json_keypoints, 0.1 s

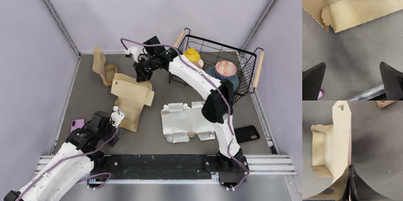R 366 111 209, 10 76 -64, 94 -29 -20, 2. L 146 255 74, 52 -17 -84, -59 -78 -21, 90. Camera -109 19 850, 48 3 -87, 0 -100 -4
{"right": {"points": [354.5, 19.2, 285.6, 355.9, 114.0, 211.1, 376.3, 107.7, 206.7]}, "left": {"points": [83.6, 275.2, 174.8, 113.1, 211.8, 62.9, 178.2, 297.3, 85.5]}}

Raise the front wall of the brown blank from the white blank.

{"right": {"points": [376.2, 20.9, 219.3, 368.5, 111.9, 140.8, 387.1, 106.7, 135.5]}, "left": {"points": [94.5, 278.6, 203.9, 117.6, 203.2, 97.9, 197.5, 276.1, 121.3]}}
